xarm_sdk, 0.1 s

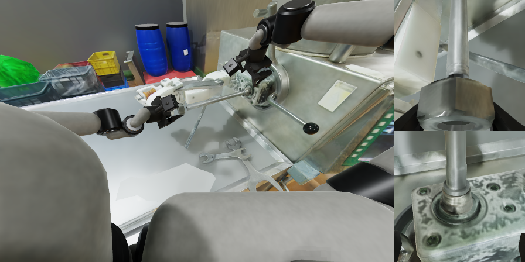R 571 -155 354, 38 -16 -91, 88 36 30, 89. L 473 131 263, 63 -71 -32, -69 -32 -64, 46. Base. Camera 64 59 566, 70 0 -72, -1 -100 0
right.set_servo_cartesian([571.0, -154.6, 354.2, 161.5, 16.5, 107.1])
right.set_gripper_position(842)
left.set_servo_cartesian([473.4, 131.2, 263.4, -116.4, -44.2, -119.6])
left.set_gripper_position(432)
base.move(0.0, 0.0, 0.0)

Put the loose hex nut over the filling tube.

right.set_servo_cartesian([571.1, -154.3, 354.1, 161.5, 16.5, 107.1])
left.set_servo_cartesian([475.4, 126.7, 264.1, -116.3, -44.1, -120.0])
left.set_gripper_position(0)
